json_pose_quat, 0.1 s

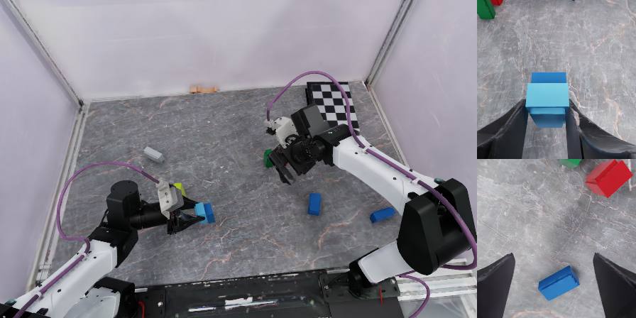R 310 -167 109, 38 30 -88, 64 -77 1, 77. L 198 98 123, 20 -95 -23, -98 -21 0, 31. Camera -100 9 843, 53 -3 -85, -9 -100 -2
{"right": {"position": [0.310, -0.167, 0.109], "rotation": [0.080, -0.911, -0.328, -0.236], "gripper": 0.077}, "left": {"position": [0.198, 0.098, 0.123], "rotation": [0.391, 0.608, -0.493, 0.485], "gripper": 0.031}}

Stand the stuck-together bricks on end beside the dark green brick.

{"right": {"position": [0.304, -0.190, 0.110], "rotation": [0.059, -0.922, -0.147, -0.353]}, "left": {"rotation": [0.390, 0.608, -0.493, 0.484], "gripper": 0.021}}
